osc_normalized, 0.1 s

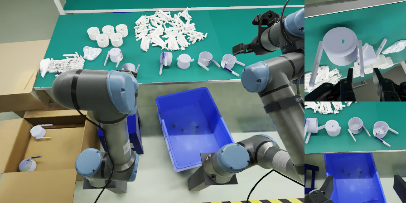R 378 -369 439, 52 0 -85, 0 -100 0, 88. L 545 196 149, 78 22 -58, -8 96 26, 32. Camera -192 38 1005, 52 -1 -86, -3 -100 -1

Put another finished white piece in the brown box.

[0.000, 0.000, 0.000, 0.000, 0.000, 0.000, -1.00, 0.021, 0.004, -0.017, 0.000, 0.000, 0.000, 0.28]
